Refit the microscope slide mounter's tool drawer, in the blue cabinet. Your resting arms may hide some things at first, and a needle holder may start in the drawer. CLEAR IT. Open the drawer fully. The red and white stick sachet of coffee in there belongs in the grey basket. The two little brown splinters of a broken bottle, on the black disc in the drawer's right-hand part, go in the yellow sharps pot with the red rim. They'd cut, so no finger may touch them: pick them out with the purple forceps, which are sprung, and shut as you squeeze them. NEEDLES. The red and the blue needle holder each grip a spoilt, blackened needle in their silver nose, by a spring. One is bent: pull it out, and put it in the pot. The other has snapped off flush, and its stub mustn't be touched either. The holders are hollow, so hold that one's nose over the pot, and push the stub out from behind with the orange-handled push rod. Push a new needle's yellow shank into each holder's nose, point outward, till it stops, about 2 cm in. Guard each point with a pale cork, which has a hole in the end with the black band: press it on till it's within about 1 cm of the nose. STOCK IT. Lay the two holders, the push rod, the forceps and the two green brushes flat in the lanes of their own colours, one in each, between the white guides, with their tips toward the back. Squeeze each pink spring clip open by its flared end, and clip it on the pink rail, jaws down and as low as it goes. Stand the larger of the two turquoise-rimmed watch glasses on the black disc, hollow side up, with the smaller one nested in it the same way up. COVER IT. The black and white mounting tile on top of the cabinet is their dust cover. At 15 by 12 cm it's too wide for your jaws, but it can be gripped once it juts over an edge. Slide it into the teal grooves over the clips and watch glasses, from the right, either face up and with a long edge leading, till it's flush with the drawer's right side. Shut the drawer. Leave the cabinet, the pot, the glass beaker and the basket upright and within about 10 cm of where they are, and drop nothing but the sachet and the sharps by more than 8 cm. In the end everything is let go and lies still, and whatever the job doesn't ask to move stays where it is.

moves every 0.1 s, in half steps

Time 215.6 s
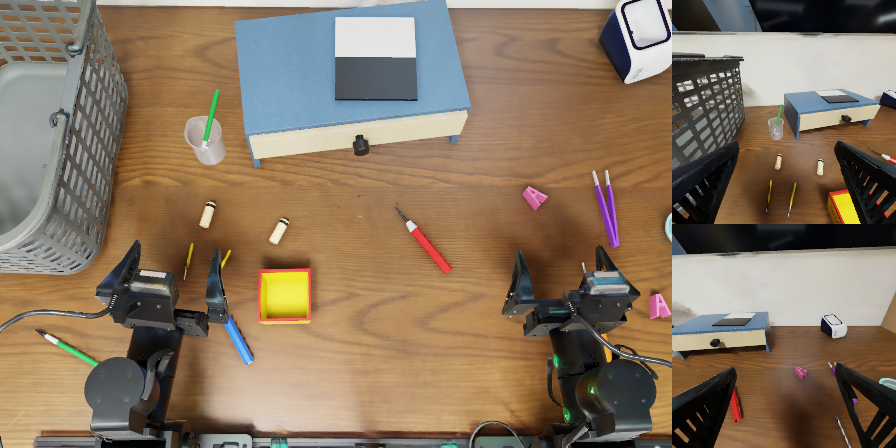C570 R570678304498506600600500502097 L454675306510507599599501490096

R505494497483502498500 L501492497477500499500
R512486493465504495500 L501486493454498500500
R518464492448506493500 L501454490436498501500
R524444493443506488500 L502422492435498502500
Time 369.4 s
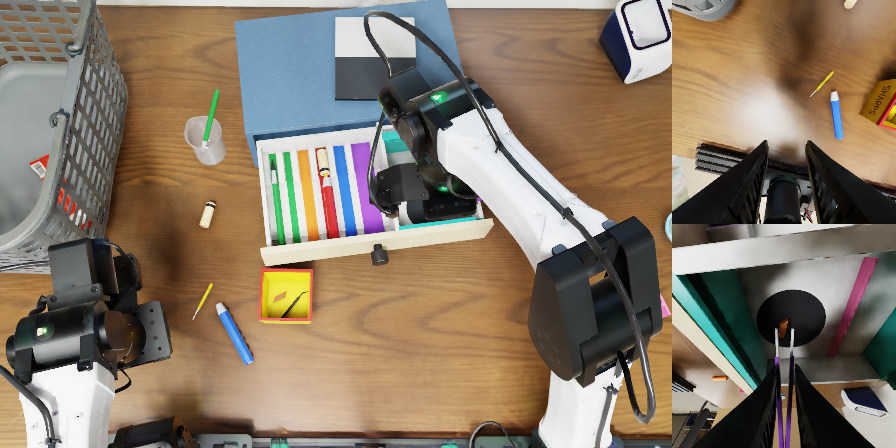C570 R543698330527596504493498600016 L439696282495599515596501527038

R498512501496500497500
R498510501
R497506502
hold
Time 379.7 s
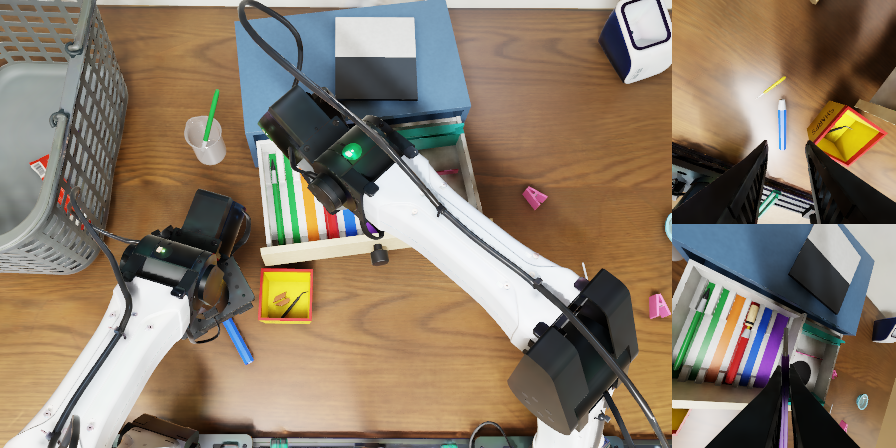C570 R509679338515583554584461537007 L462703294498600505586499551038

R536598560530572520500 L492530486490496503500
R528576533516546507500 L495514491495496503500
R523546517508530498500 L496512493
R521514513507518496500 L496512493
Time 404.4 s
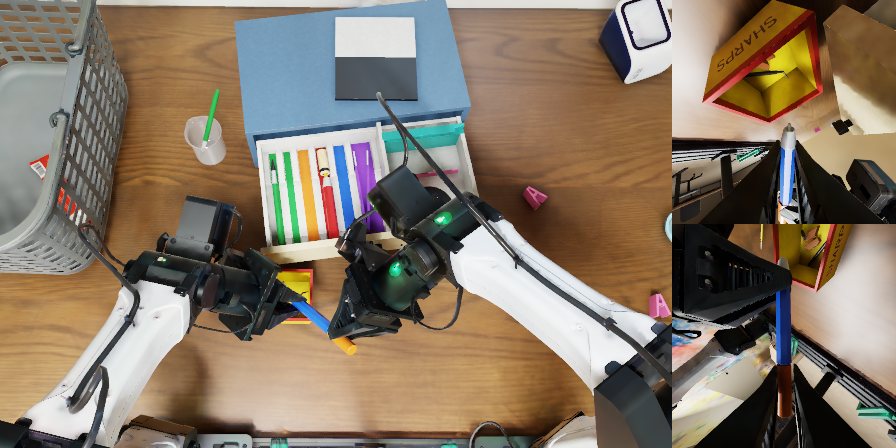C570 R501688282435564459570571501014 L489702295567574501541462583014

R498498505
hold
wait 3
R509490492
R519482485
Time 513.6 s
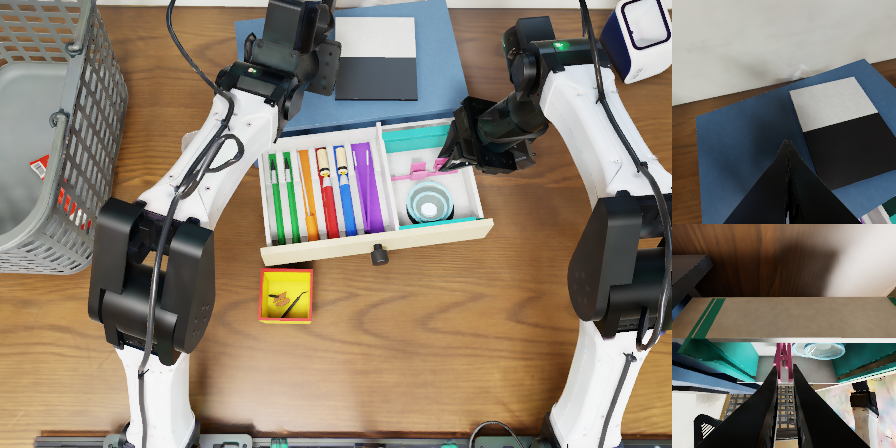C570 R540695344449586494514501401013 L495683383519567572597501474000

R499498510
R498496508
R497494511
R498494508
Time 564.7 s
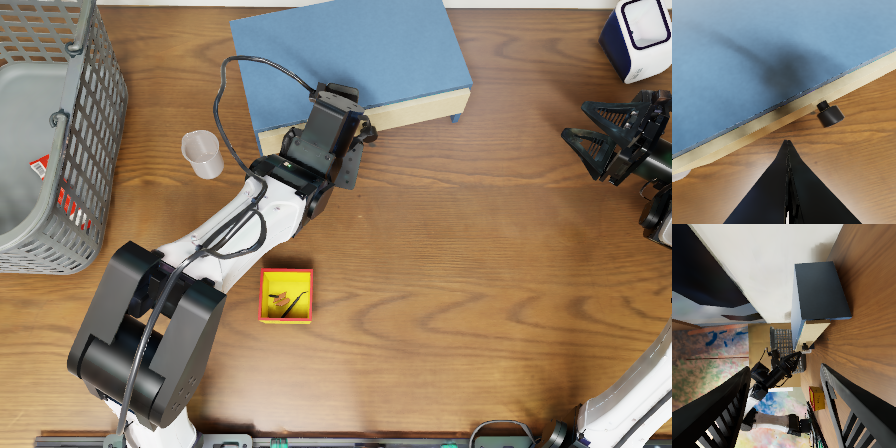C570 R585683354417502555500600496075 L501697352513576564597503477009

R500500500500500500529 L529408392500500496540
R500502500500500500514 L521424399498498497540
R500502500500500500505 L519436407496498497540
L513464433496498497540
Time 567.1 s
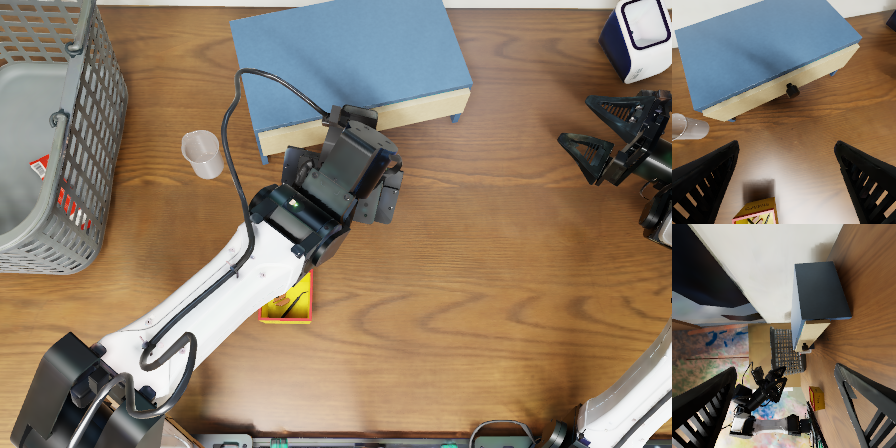C570 R585683354417502555500600496096 L506682335513576564597502478096

hold
hold
hold
hold
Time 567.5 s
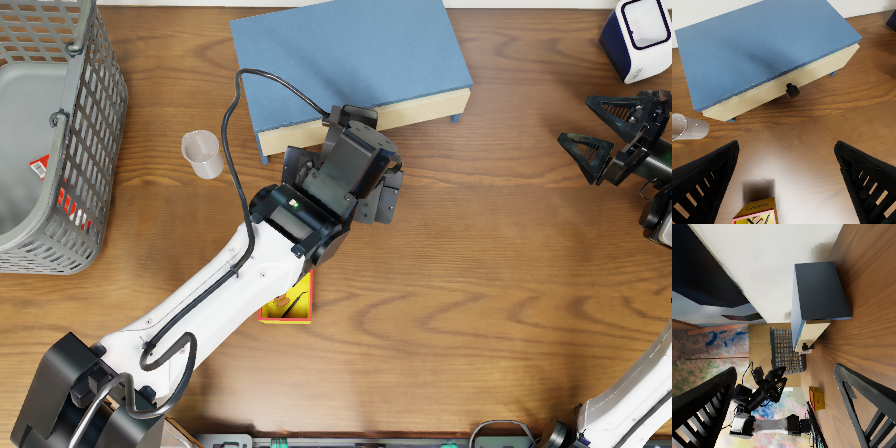C570 R585683354417502555500600496096 L506682335513576564597502478096

hold
hold
hold
hold
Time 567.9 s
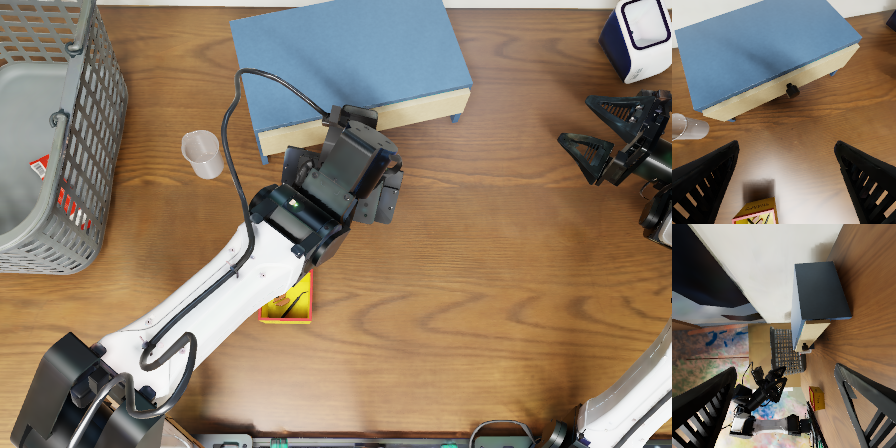C570 R585683354417502555500600496096 L506682335513576564597502478096

hold
hold
hold
hold
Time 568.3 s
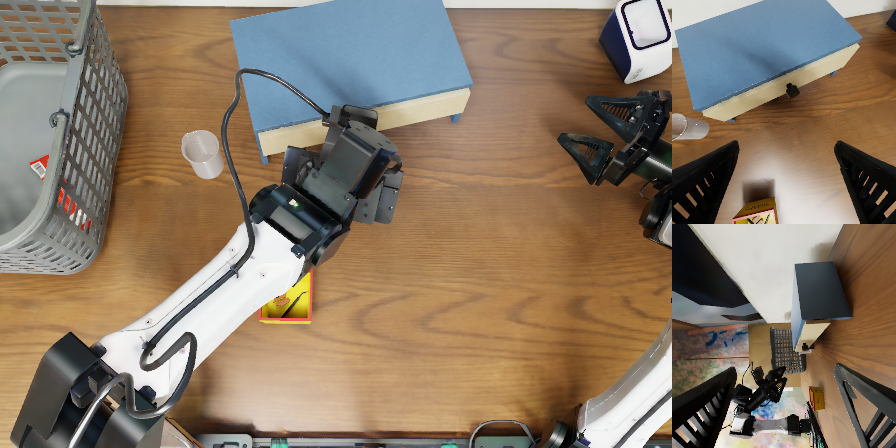C570 R585683354417502555500600496096 L506682335513576564597502478096

done
